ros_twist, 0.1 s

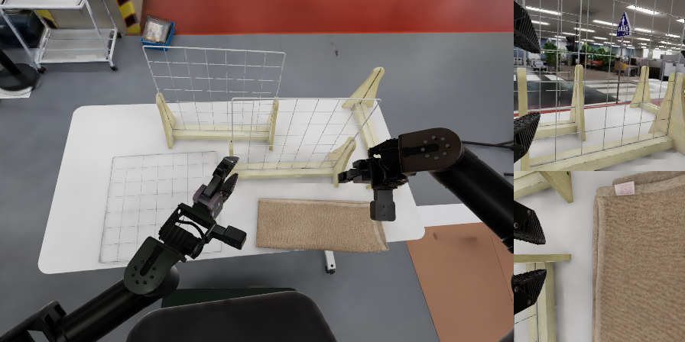R 481 -355 112, 26 -1 -96, 2 100 -1, 32. L 490 -9 189, 85 -49 -17, -19 1 -98, 71. Camera 135 -5 866, 44 -8 -89, -3 -100 7

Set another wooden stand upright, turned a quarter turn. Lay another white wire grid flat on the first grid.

right_twist: {linear: {x: 0.006, y: -0.006, z: 0.001}, angular: {x: -0.01, y: -0.02, z: 0.08}}
right_gripper: {position: 0.032}
left_twist: {linear: {x: 0.024, y: -0.057, z: 0.027}, angular: {x: -0.06, y: -0.31, z: -0.07}}
left_gripper: {position: 0.072}
